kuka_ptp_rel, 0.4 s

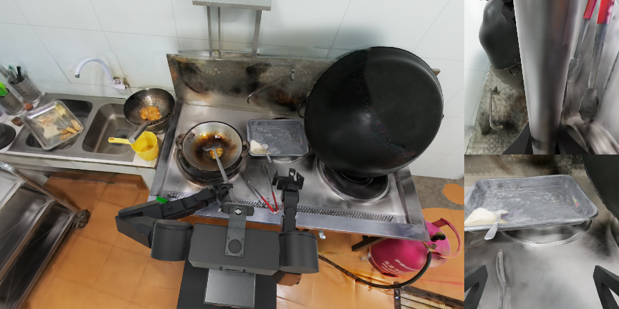R joints 1 4 -3 -113 -5 0 43, 445 -234 158, 93 -1 -36, -1 -100 0, 99. L joints 23 -43 -69 103 -43 15 -1, 358 43 129, 56 -83 -4, -15 -5 -99, 16. Camera -170 11 1309, 52 3 -86, 10 -100 2

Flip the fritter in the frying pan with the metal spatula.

L: PTP_REL {A1 -0.10, A2 0.16, A3 -0.19, A4 -0.37, A5 -0.28, A6 0.47, A7 0.18}
L: GRIP(34.1)
